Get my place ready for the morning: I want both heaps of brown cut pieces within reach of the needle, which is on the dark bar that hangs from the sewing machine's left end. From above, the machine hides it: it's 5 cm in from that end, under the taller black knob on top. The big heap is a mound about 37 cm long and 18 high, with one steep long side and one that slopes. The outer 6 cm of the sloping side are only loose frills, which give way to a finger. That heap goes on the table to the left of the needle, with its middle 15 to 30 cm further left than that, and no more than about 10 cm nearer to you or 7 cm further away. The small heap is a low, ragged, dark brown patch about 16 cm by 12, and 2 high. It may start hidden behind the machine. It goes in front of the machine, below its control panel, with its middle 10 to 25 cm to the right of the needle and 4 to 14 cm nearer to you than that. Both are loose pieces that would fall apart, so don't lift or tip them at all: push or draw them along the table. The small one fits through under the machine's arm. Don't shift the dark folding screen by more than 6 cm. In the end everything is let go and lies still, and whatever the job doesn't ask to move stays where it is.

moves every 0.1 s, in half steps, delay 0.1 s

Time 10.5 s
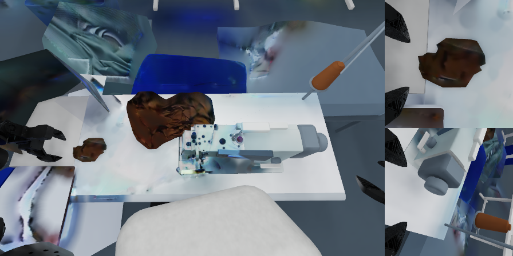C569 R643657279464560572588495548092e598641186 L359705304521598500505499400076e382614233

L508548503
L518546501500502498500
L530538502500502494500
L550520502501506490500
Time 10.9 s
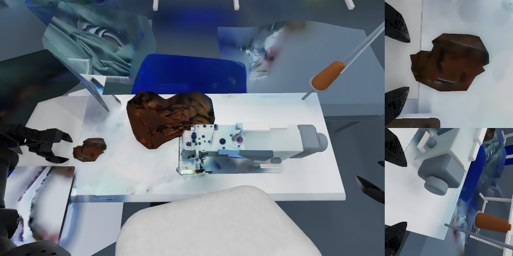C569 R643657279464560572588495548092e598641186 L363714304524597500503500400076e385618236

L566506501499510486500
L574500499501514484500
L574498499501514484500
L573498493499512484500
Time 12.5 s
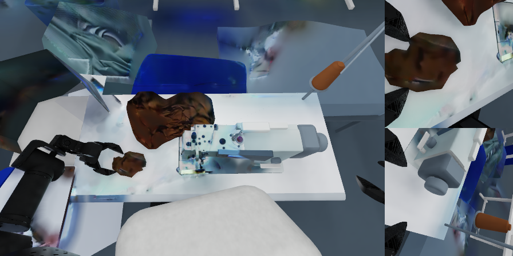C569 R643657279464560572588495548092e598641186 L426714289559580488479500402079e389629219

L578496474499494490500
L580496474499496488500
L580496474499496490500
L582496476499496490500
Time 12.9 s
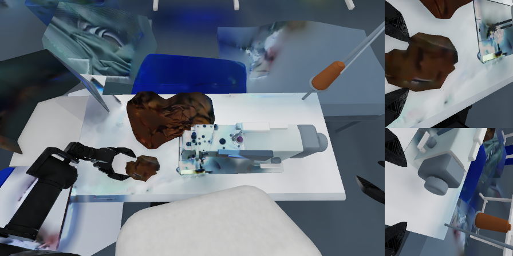C569 R643657279464560572588495548092e598641186 L440714284564576489483500401079e390632213

L582496476499496490500
L580498474499496490500
L580498472497496490500
L562498478497496492500e524520476
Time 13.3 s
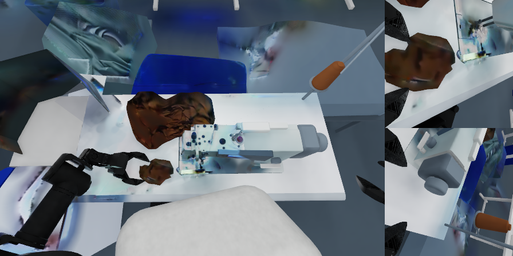C569 R643657279464560572588495548092e598641186 L456714280570571490486500401079e393635208

L543498485e519516481
L518498495
L506498500
hold
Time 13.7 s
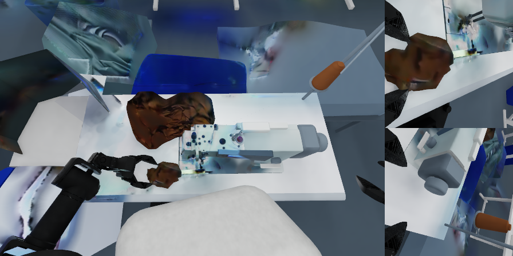C569 R643657279464560572588495548092e598641186 L461713278571570490487499401079e396637205

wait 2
L512498499500496498500
L524500498500492496500
L551500494501488492500
L569498491501482492500
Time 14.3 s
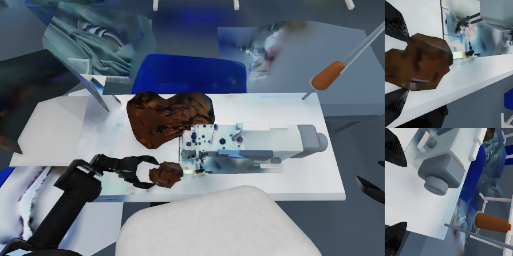C569 R643657279464560572588495548092e598641186 L466714278573568495493500400079e398638203

L579496488501480490500
L581496486499482488500
L581498486499482488500
L583496488501480490500
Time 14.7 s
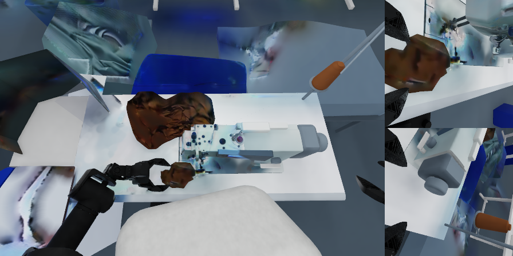C569 R643657279464560572588495548092e598641186 L482713277578563507508501400079e405642196

L583496488499482490500
L581496490499486490500
L579498494500488494500
L579498494500490496500e555518482
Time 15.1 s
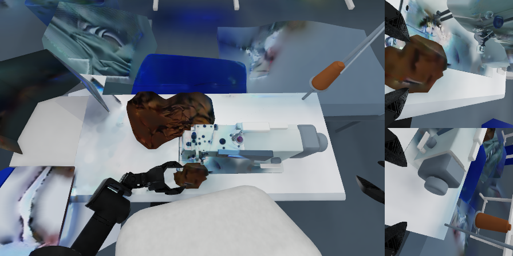C569 R643657279464560572588495548092e598641186 L497713276579559517520501402079e415645190

L581496494498492496500e555518486
L578496498498492496500
L578498500500492496500
L578498500500490496500
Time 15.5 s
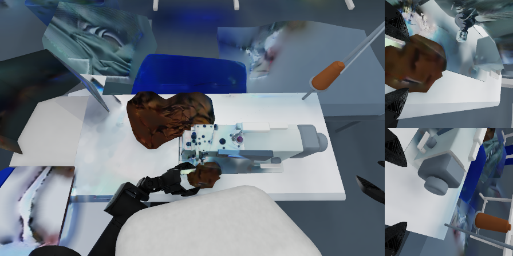C569 R643657279464560572588495548092e598641186 L513713276579557522527501404079e425649188

L578498498500490496500
L579498496500492496500e527510512
L578498498500492496500e521510520
L577498495500494498500
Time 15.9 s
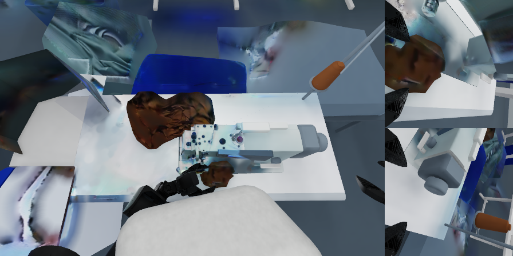C569 R643657279464560572588495548092e598641186 L528713277578556529534501406079e433651188

L561498494498496498500
L542498497498496498500
L520502499e493504518
L508502497e483502517
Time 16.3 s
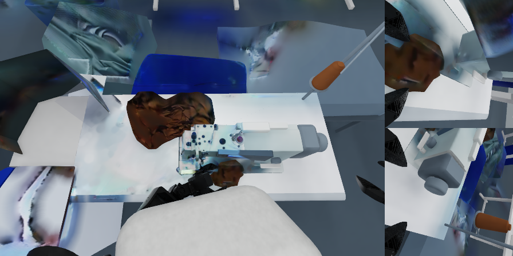C569 R643657279464560572588495548092e598641186 L537712276578554532538499408079e437652190

hold
hold
hold
hold
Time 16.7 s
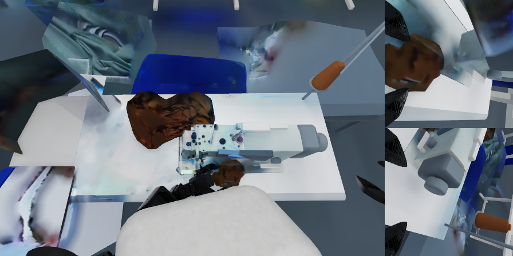C569 R643657279464560572588495548092e598641186 L537712276578555531537500407079e436652190

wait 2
L494492494500494498508
L491484489502488496508
L474476474502488496507e463480463
L457470463500492496500e443472460
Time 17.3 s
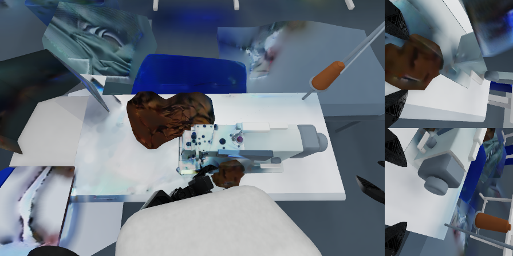C569 R643657279464560572588495548092e598641186 L534710274576553537544500410086e432649185

L425460453500494498500
L399448453502492500500
L373448477500500506500
L362450500497508508500
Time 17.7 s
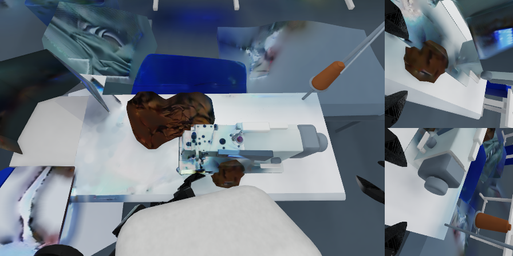C569 R643657279464560572588495548092e598641186 L517701264576553537545498411087e417640177

L352450523501510510500
L350454521499510512500
L352450525499510512500
L354448530501510512500
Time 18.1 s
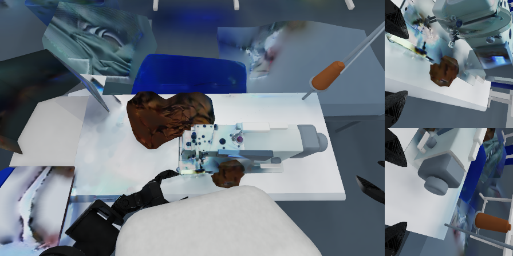C569 R643657279464560572588495548092e598641186 L488691267576559529537497407087e401628176

L355446538501506514500e462456497
L356444544499500516500e476468498
L364436556497490516496
L367432563497482520500
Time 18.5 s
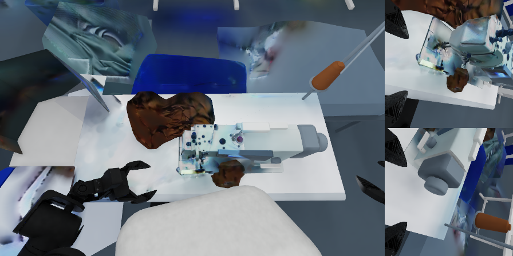C569 R643657279464560572588495548092e598641186 L460680273571566525536497407087e393620177

L375426567499480520495
L381422572499480518500
L395430567499482518500
L407438560499484516500
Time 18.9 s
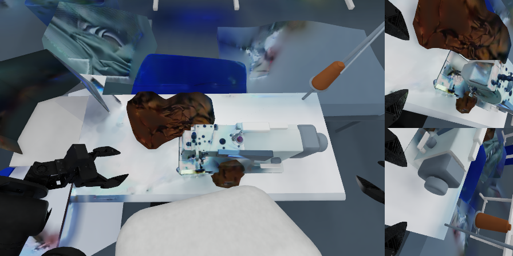C569 R643657279464560572588495548092e598641186 L436666286557576531549498413083e387618183

L437458542499490510500
L458472529502494506500
L481486513
L493494508
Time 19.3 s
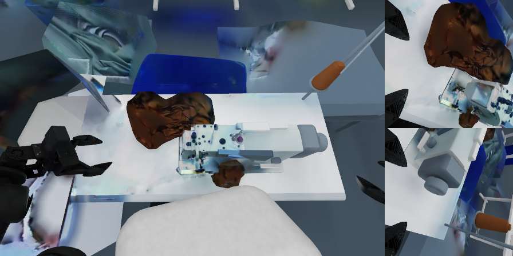C569 R643657279464560572588495548092e598641186 L427661291552579533554500416083e383616189

hold
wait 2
R493496510
R485492519
R465480544502498502500e515486491
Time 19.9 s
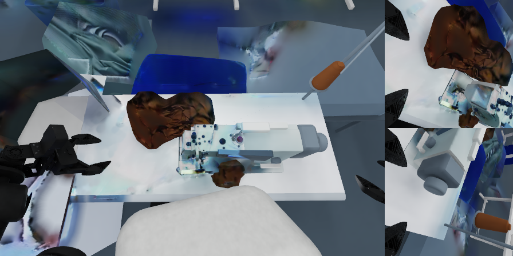C569 R641657280464560572588495548092e598641187 L427660292552579533554500416083e383616190

R451472563e523482494
R432468577498496502493
R419462592500496504493
R410458604504494504490
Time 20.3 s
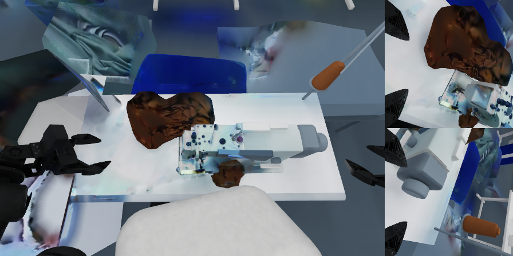C569 R627649299462558572588499548087e603639192 L427660292552579533554500416083e383616190

R410464606504494504493e523500564
R408474606500496502494e525496570
R404482605
R402492605498494498500
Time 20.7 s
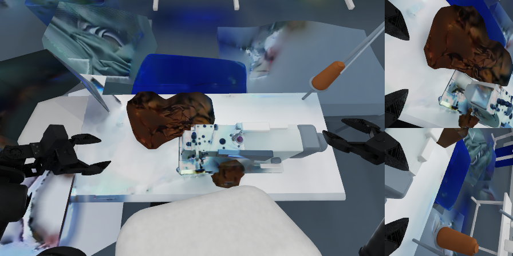C569 R609646320460558571588500548080e606639207 L427660292552579533554500416083e383616190

R402500603496492496500
R402506603494494496500
R402512603494496496500
R400514601496494496494
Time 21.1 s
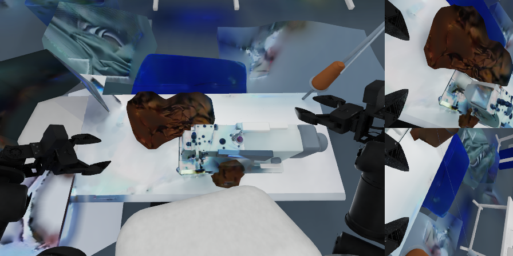C569 R593648339461561568587500550079e605638224 L427660292552579533554500416083e383616190

R399516599496494498494
R395530589492486495494
R392542578491478491500
R393562561487464487500
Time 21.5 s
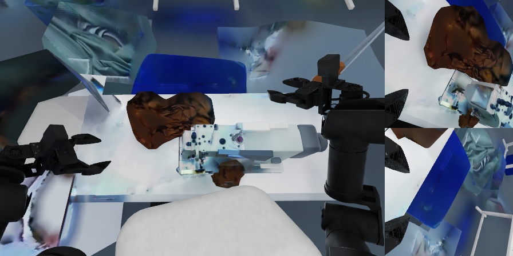C569 R572654357457566562582499558073e600634243 L427660292552579533554500416083e383616190

R393572544483452485500
R416570530485458485500
R432560525489466487500
R453542517491478491500
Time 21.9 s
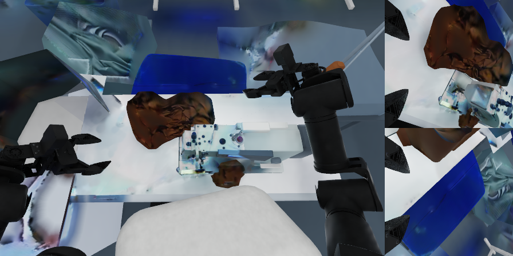C569 R553668364448576540560499580073e596628256 L427660292552579533554500416083e383616190

R471526510494486496500
R487508507498494498500
R496504502
hold
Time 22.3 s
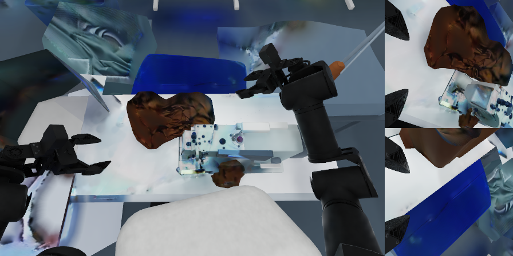C569 R549671365447578535555500584073e592625261 L427660292552579533554500416083e383616190

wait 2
R494512504498502500500
R488524505498504498500
R471554512496508498500
R459578517494512496500
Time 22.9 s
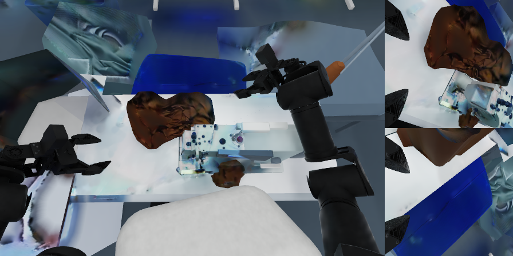C569 R547676367450579536558500581073e587626263 L427660292552579533554500416083e383616190

R447596518492514495500
R444602522492516495500
R442602522492518495507
R444598522492516495507
